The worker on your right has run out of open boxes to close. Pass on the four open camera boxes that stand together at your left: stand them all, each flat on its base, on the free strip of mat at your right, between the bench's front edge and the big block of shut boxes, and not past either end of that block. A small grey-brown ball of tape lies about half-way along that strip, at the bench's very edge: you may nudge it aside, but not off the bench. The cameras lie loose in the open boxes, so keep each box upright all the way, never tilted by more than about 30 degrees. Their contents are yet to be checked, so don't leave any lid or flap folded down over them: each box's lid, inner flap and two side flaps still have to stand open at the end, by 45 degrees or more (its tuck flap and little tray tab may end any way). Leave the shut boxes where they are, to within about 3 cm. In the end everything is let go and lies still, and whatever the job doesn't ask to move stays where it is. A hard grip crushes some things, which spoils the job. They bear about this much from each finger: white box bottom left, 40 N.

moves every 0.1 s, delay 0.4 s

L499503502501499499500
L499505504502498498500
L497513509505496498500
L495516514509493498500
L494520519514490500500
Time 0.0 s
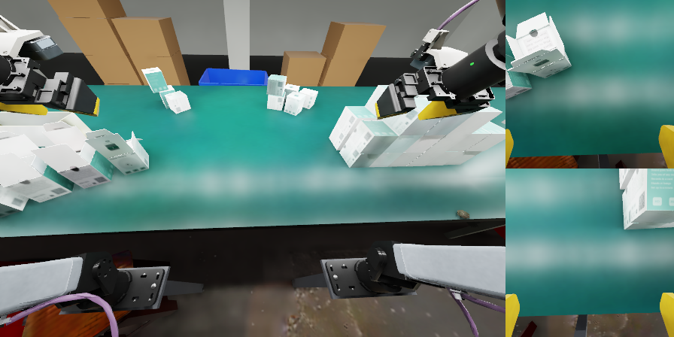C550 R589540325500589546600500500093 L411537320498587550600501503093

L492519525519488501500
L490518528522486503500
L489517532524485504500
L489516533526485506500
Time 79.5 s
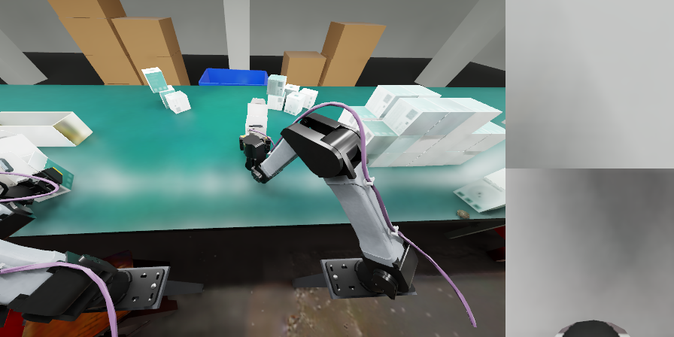C550 R510600384508509599600499492081 L324595324449518584585501552084

R545464479502510500500 L536452519507502504500
R547468478502511500500 L534448519509502506500
R547468477503512500500 L533444519510501508500
R548466477504512501500 L531440520512501509500
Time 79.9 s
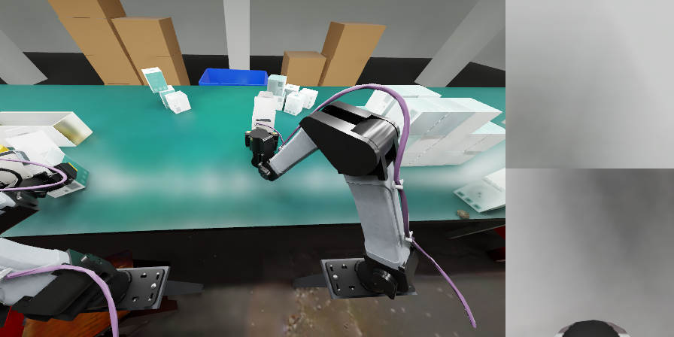C550 R517591380511509599599499489081 L337594328454529584587497549084

R548466476504512501500 L529436520513500511500
R548466476505513502500 L528434521515500512500
R548467476505513502500 L527431521516500513500
R548469475505513502500 L526428521518499513500
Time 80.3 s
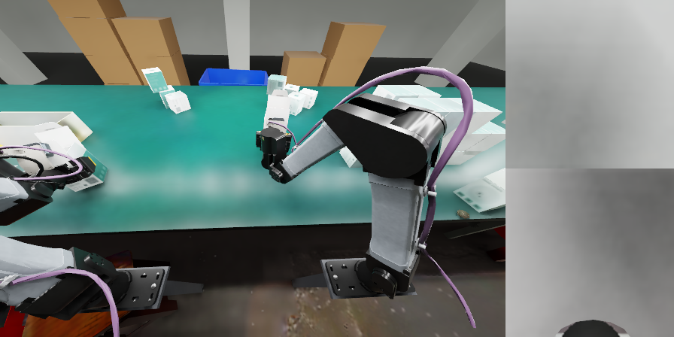C550 R528588374519511598598497482081 L349594333460535585590495544084

R536474481504510501500 L512429515519498514500
R536475481504510501500 L511427516521497514500
R524479486504507501500 L500428512522496514500
R532480481503508500500 L507427515522496514500
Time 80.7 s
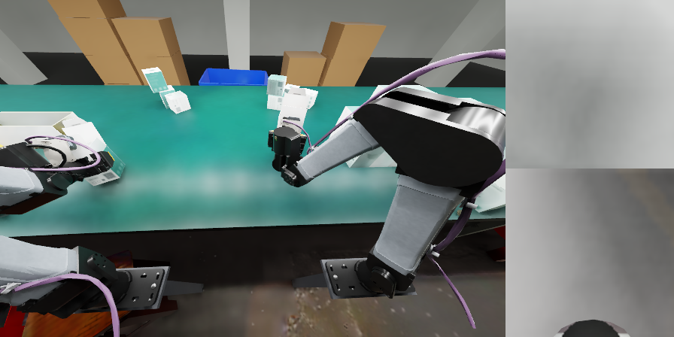C550 R542583367529510595596497471081 L365593339468541585592494538084

R526482485503507500500 L504426514523497514500
R520482488503505500500 L499426512524497514500
R513483493503504501500 L491427508524496513500
R509485494503503500500 L488428506524495513500
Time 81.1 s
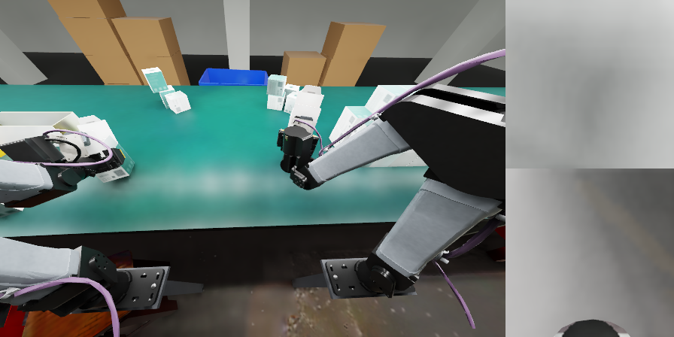C550 R550580363536509593593498464081 L372592342470543585593495536084

R509486494503502500500 L488428507524496513500
R509486494503502500500 L488427507525496513500
R520484487502505500500 L502427514524498513500
R530485482502508500500 L517433520522501512500
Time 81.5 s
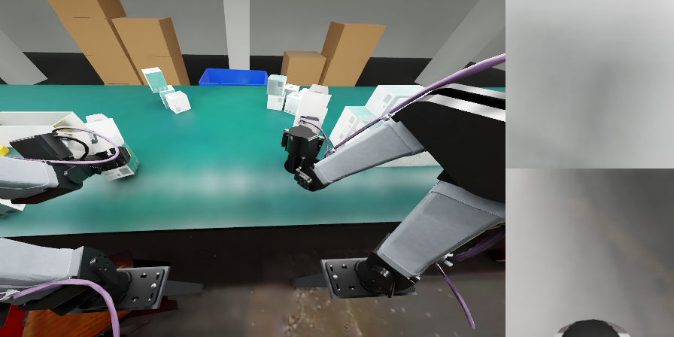C550 R553579361539509592592498461081 L376592344471544585594495534084

R538489478501510499500 L529442525520503511500
R541495477499510498500 L536450527518505509500
R540499477498510498500 L535454525517503508500
R538499477497510498500 L532453524517502507500
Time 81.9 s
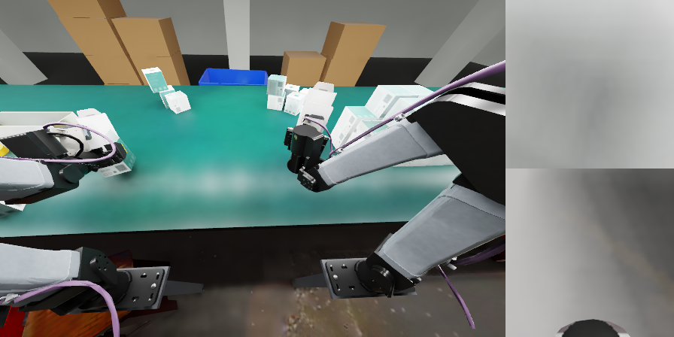C550 R555576359540507591592500460081 L375587344468540586593495537084

R537499478497509498500 L532453523517501507500
R537502478495509497500 L532452523517501506500
R538507478494509497500 L532452524518501505500
R538509478493509497500 L532452525518501505500
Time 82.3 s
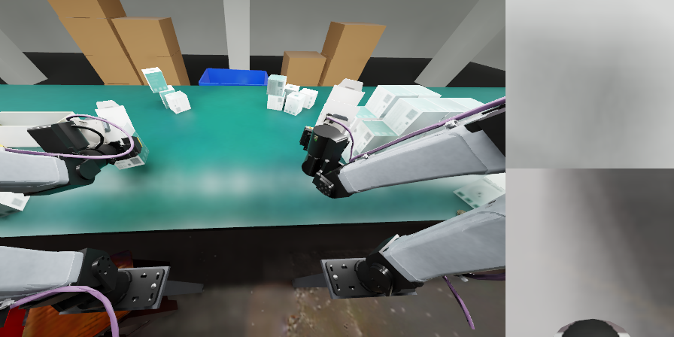C550 R568571352550505586586502450081 L388584350473537589595497530084

R537510479492509497500 L532451526518501504500
R537511479492509497500 L533451528518501503500
R537512480492508497500 L534452530518501502500
R537514481492508497500 L535456530517501501500
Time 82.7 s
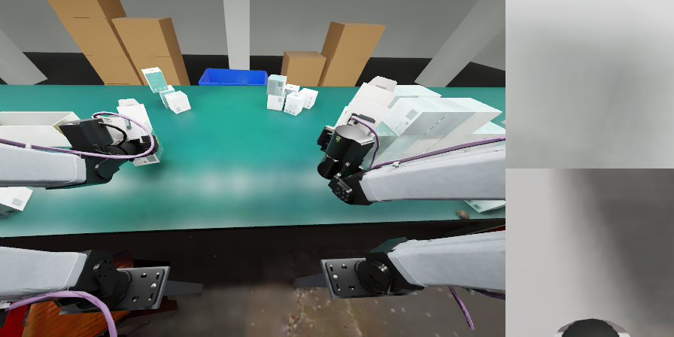C550 R583567344561503579579506439081 L403584354478537590597500523084

R536514484491506498500 L535461528516501501500
R534514487491505498500 L536462527516501500500
R533515490491504498500 L537462527516501499500
R532517493491502498500 L538461527517501498500
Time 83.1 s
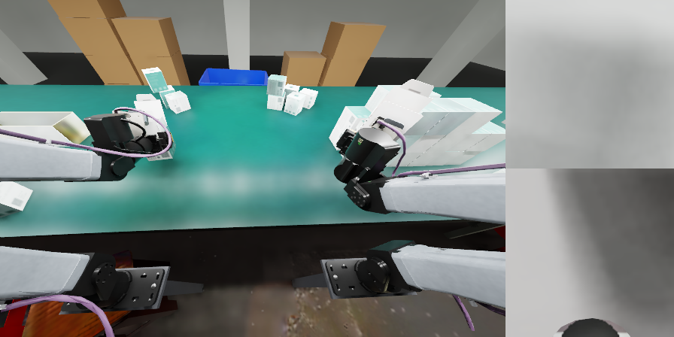C550 R597566336571502570570507429081 L416581358483535592598502518084

R533518495491501499500 L539461527517500498500
R533516498493501499500 L539462526516500498500
R533515501494500500500 L540462526516500497500
R533516505495500500500 L541463525516500496500
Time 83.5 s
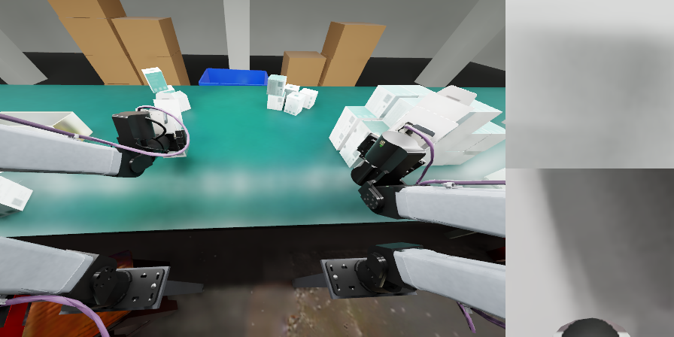C550 R612567329581503558558506419081 L429581362487535593599503512084

R533516508495499500500 L541465524516500496500
R534513512497499500500 L542468523515500496500
R535508515499498499500 L542469523515500495500
R537502520502498499500 L543469523515500495500
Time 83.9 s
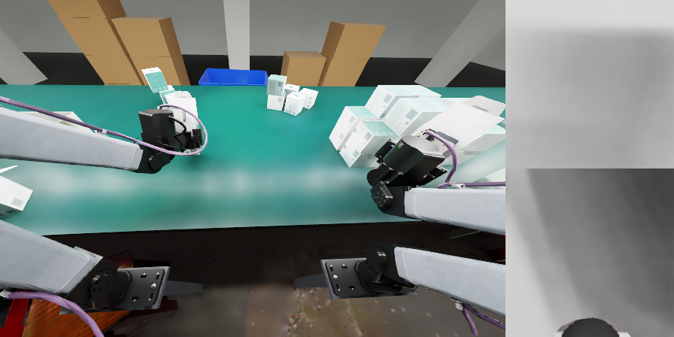C550 R626570323587505548548503413081 L443581366492534594600505507084

R538498524504498498500 L543469523515500494500
R539497526504498497500 L544470521514500494500
R539499527504498497500 L544472520514500493500
R539502527503498497500 L545474520513500493500
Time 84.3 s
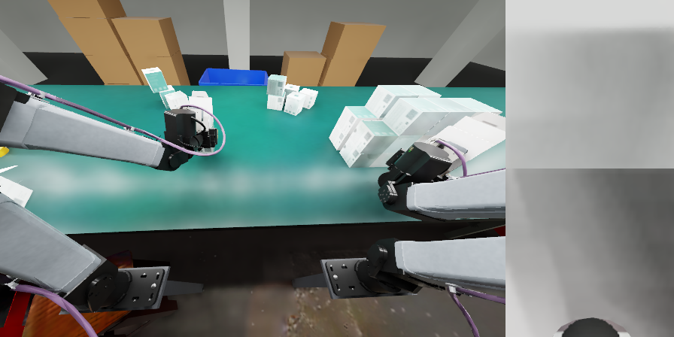C550 R639577320591510540541498409081 L457582369495533594600506503084

R539503527503498497500 L545476520513500493500
R539505528502497497500 L545478519512500493500
R540506528502497498500 L545478518512500493500
R540508528501497498500 L545480518512500493500
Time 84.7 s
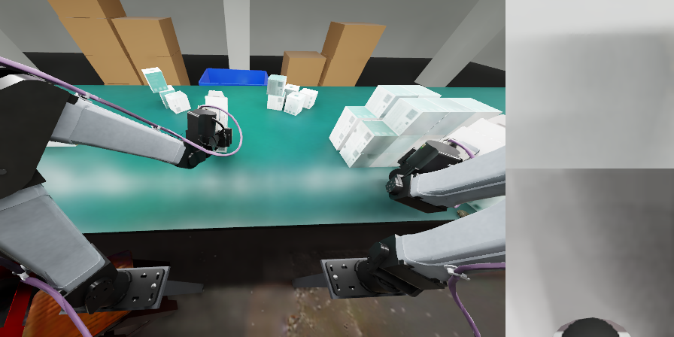C550 R652579323593510534535499406081 L470583372499532595600506499084

R539511528501497498500 L545482517512500493500
R537514527500497498500 L543484517511500493500
R534517526500497499500 L540486516511500492500
R531517523500497499500 L536487515511499492500
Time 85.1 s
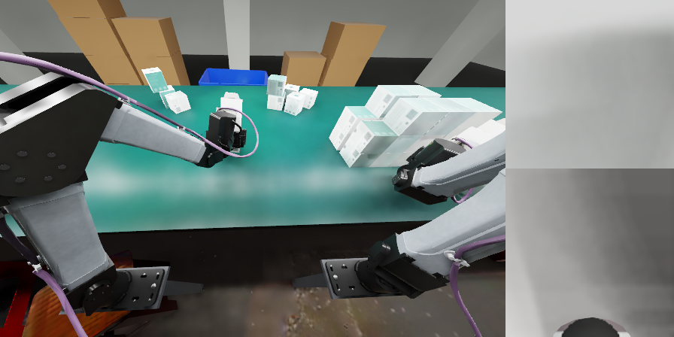C550 R666582327595509530530500405081 L484586374503531595600506495084

R528518522500497499500 L532488514511498492500
R523521519499496499500 L528488514511498492500
R520523518499496499500 L525489513511498492500
R515523515499495499500 L520489513511498492500
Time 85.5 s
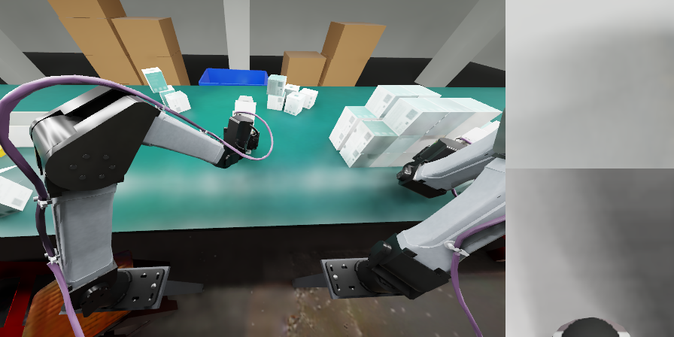C550 R678586332596509527527500404081 L497590376506531595599507491084

R513520515500495499500 L517492511510498492500
R508512513501495498500 L514492509510499492500
R507510513502495497500 L512495508509499493500
R506509513502495497500 L512498507508499494500
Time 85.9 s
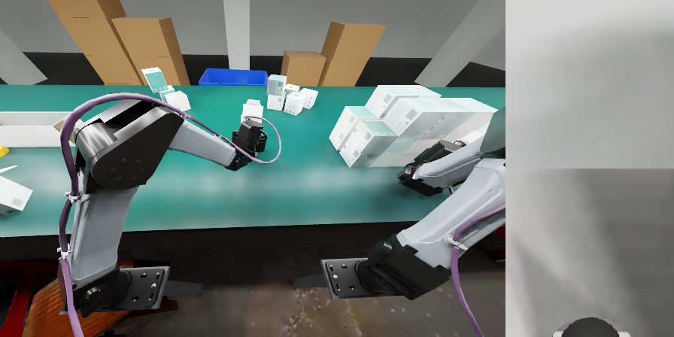C550 R685591334596510525525500403081 L504594378507530595599507491084

R506510513502495497500 L512499507507500494500
R505512512501495498500 L512501506507500495500
R504512511501494498500 L511504506506500495500
R504511511501494498500 L511505505506501496500
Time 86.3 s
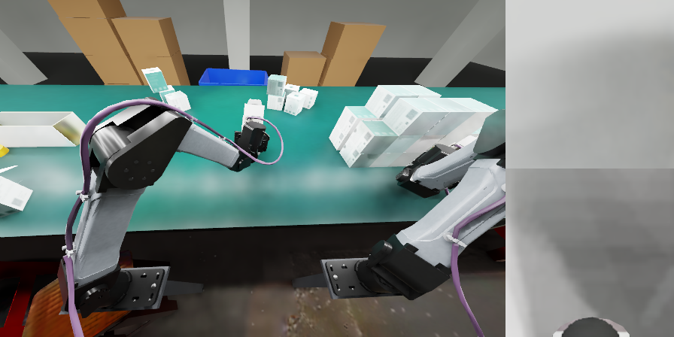C550 R687595334596510524524499403081 L505594379506528596600505492084

R504510511501495498500 L510506504505501496500
R504510512501495497500 L510508504505501497500
R503508512501495497500 L510508503504501497500
R502506511501495498500 L509508503504501497500
